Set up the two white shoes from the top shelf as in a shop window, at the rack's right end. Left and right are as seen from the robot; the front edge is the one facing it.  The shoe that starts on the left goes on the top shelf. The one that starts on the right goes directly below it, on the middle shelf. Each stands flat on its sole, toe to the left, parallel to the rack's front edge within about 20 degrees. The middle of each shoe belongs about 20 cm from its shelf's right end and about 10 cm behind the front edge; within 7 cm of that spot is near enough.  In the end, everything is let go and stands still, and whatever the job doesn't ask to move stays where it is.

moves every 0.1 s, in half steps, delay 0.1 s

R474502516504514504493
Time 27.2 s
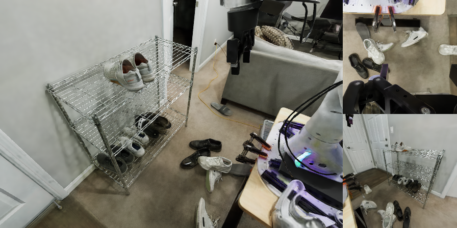C545 R555569365523596485440502420087e651491334

R448506533509528507493
R446506535509530507494
R435506544511536507494
R425504551513540509494
R433500544511534507495
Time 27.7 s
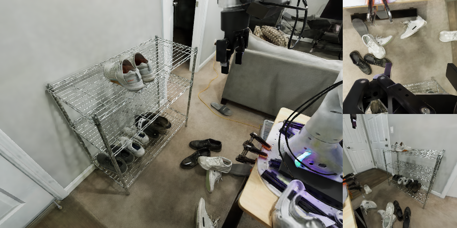C545 R546571370515598487427502432073e647490336

R429500547513536509494
R423502551515540510494
R435500544513534507494
R431502547515538510494
R424502553517542510495
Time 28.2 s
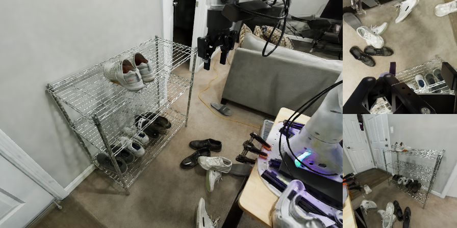C545 R536572376507599491415501447067e642490338

R437500546515534508495
R433502548515536510495
R426504553517540512500
R439502546515532510500
R433504548515534512500
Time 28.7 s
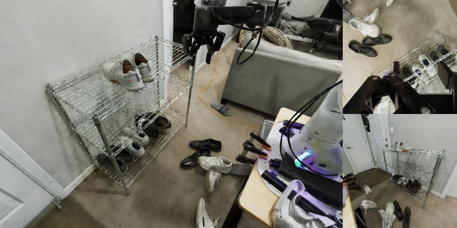C545 R524573384498600499406498467058e637490341

R426504553517540514500
R439502544513534511500
R433504546515536512492
R427504551517538514492
R439502542515532512494
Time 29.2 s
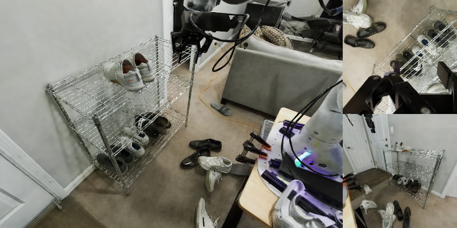C545 R513575391491599510401492487053e631490344

R433504546515534514500
R426506553517538516500
R439502544513532511500
R431506545515534514494
R423506551518538518494
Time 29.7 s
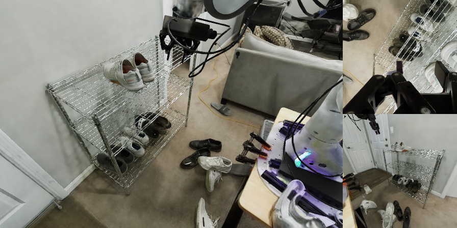C545 R502577398486597522401484506050e625491348

R438504540515530514494
R432508541515532516500
R425508549516538518500
R412508557520544522500
R404512557522546524500
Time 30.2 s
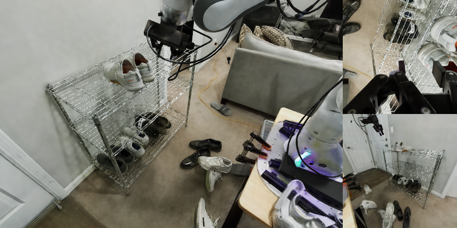C545 R492578406484591537407474524044e617493354

R400514556522546524494
R400516556524546524494
R404514559524546524494
R405514561526548523500
R407512561526548523500
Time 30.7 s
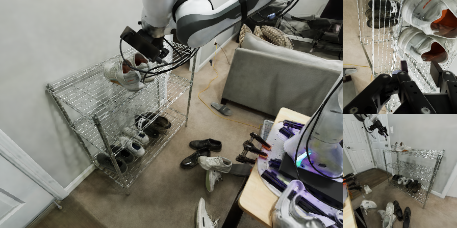C545 R477581416483582555421455542037e603500361

R407510561526548523500
R429506545519536516500
R435506544519534516500
R441502542519532516500
R443500543519532516500
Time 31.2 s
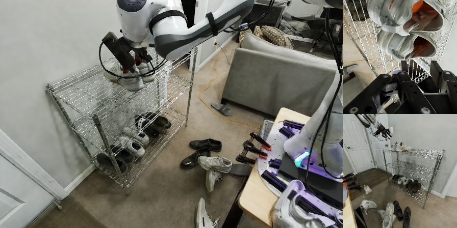C545 R464584424489571570440439552037e588511364

R455498532513524511500
R459500526511520509500
R463498524511518509500e449554483
R467496525511518509500e452552479
R472496519511518507500
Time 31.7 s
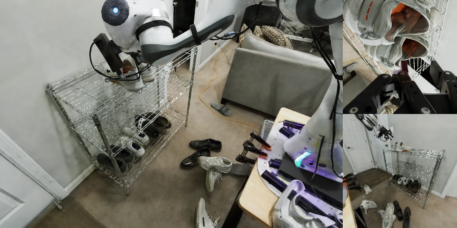C545 R458585429493565575449433553037e580519363

R475498514507516507500
R475500512505516507500
R477500514505516507500
R480500514505514507500
R485500509504512504500
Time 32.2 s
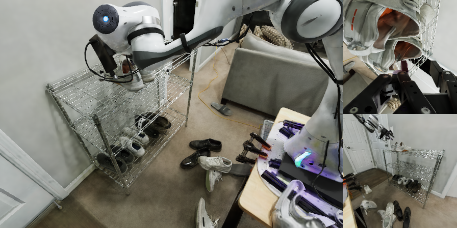C545 R454586431496561579455428553037e575525361

R488498503502508504500
R490498501500506502500
R494496503
R496496504
hold
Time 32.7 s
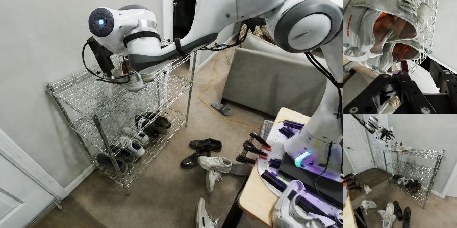C545 R453586432497560580457427553037e572528358

hold
hold
hold
hold
hold
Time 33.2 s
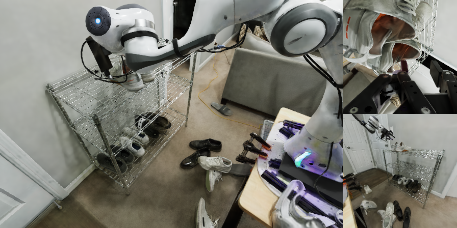C545 R452586432499560580459427554037e571530358

hold
hold
hold
R481520508496494504500
R458538516491488507500
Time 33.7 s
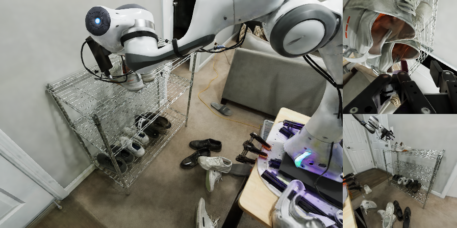C545 R452586432499560580458427554037e571531358

R458538518491488507500
R447548529491488509500
R440556534489486509500
R439560542491488509500
R447562551493490507500e471588527
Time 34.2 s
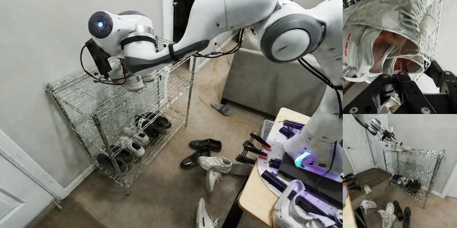C545 R446594436493564577457429555037e568538362

R454558554495492508500e471590525
R459550552497494506500
R462536540501494506500
R465526529501496506500
R474508516501496506500
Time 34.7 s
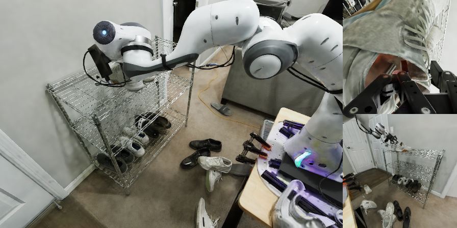C545 R442603443491566575456430556037e564549365

R487498507
R493496505500498504463
R495496506500498504463
R495496506498498504465
R495496506498498504475
